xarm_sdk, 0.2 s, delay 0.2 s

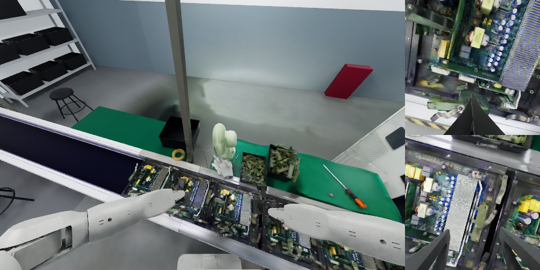R 379 -243 139, 37 -2 -93, -5 -100 0, 60. L 415 170 96, 18 -1 -98, -3 -100 0, 0. Base. Camera 159 58 968, 66 0 -75, 0 -100 0
right.set_servo_cartesian([379.1, -243.4, 139.3, 179.8, -21.7, -2.6])
right.set_gripper_position(562)
left.set_servo_cartesian([415.0, 170.2, 96.2, 179.8, -10.4, -1.6])
left.set_gripper_position(0)
base.move(0.0, 0.0, 0.0)

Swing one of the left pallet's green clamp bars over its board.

right.set_servo_cartesian([379.1, -243.5, 139.3, 179.8, -21.7, -2.6])
right.set_gripper_position(569)
left.set_servo_cartesian([358.8, 162.5, 86.6, 180.0, -10.4, 5.7])
